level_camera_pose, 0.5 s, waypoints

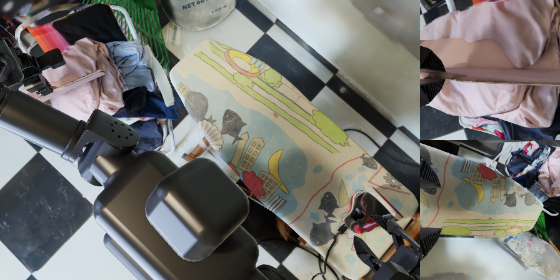R 342 878 -50, -29 76 58, 52 -39 76, 52. L -562 1316 402, 0 100 0, 44 0 -90, 9. Camera 1221, 0 99 17, 100 0 0
R585719238471576558552461576052 L359829350500600500544500410009

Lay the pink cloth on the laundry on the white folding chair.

R585720238471576558552461577052 L368847343499600500544500410000
